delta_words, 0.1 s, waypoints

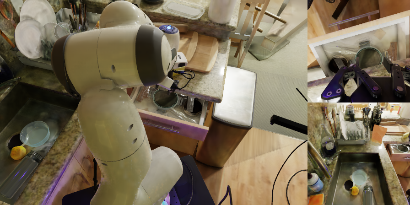R 50 790 677, -2 100 3, -85 -3 52, 63. Camera 1003, 1 80 61, 100 -1 0

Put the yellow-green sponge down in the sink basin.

R right 23 up 37 away 54 tipnear 2 cw 21 tipright 1 open 1
